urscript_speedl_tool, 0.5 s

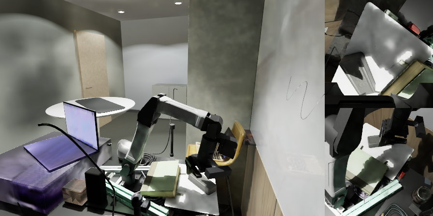R 131 453 687, -15 98 13, -93 -9 -35, 52. Camera 585, 0 25 97, 100 0 0

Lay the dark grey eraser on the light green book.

speedl(in_tool([-0.002, -0.036, 0.000, 0.03, 0.00, -0.21]), a=5)
rq_move(77)
